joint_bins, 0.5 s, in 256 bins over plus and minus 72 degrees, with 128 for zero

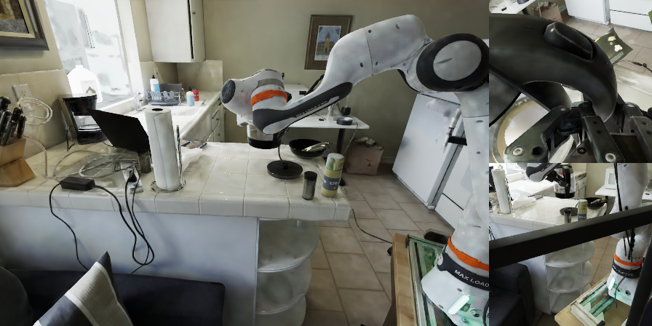R joints -13 25 21 -90 -63 82 -41, 608 -189 779, -21 -84 -49, -88 38 -27, 25. Camera 294 680 1045, 45 -79 -42, -87 -50 1

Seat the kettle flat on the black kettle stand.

129 106 132 97 141 130 140 0
